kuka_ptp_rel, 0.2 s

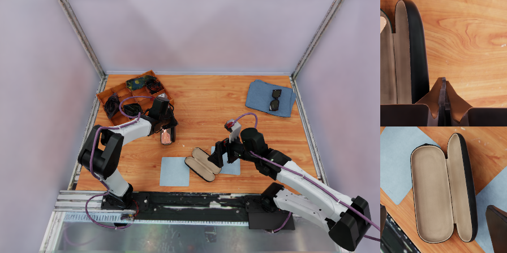R joints 42 49 32 -17 -14 17, 172 -82 155, 45 72 -53, 63 -67 -38, 88. L joints -25 95 52 -1 1 -40, 366 104 73, 63 -31 -71, 9 -88 46, 0. Camera -166 12 957, 50 2 -87, 2 -100 -1

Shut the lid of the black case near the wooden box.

R: GRIP(88.2)
L: PTP_REL {A1 2.48, A2 -1.37, A3 -1.18, A4 -0.61, A5 1.26, A6 1.73}
L: GRIP(0.2)
